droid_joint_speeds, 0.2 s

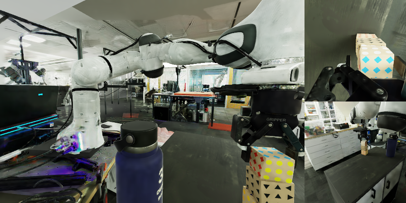R joints -143 -69 98 -102 71 102 37, 581 -260 503, -1 0 -100, 99 -15 -1, 81. Camera 346 -535 669, -8 99 -11, 100 8 0

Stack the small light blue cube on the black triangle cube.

[0.00, 0.00, -0.02, 0.01, 0.00, -0.03, 0.00, 0.09]
